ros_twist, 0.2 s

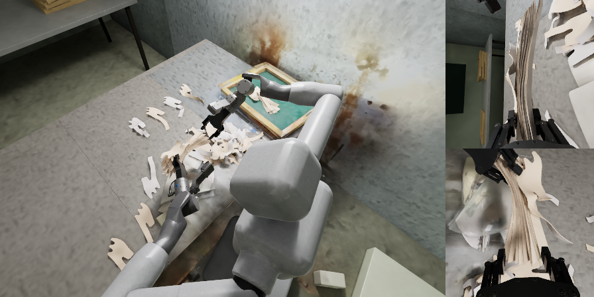R 403 -258 232, 38 65 -66, 93 -29 24, 51. L 451 -96 195, 66 -69 -29, -39 2 -92, 26. Camera 48 234 1023, 27 -48 -84, -87 -49 0

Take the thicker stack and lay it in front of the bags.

right_twist: {linear: {x: -0.093, y: 0.049, z: -0.059}, angular: {x: 0.22, y: 0.59, z: -0.01}}
right_gripper: {position: 0.052}
left_twist: {linear: {x: -0.195, y: 0.176, z: -0.080}, angular: {x: 0.05, y: -0.06, z: -0.46}}
left_gripper: {position: 0.000}
